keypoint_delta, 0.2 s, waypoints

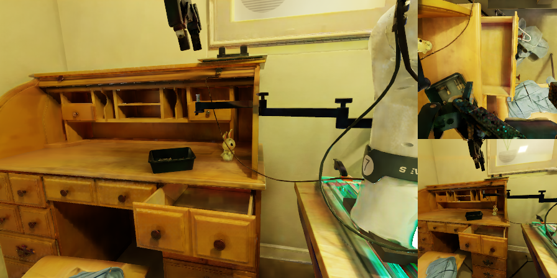R -36 -109 515, 17 97 16, -24 20 -95, 83. Camera 266, 0 20 98, 100 3 0

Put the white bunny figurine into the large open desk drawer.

R473515540507499496510497495
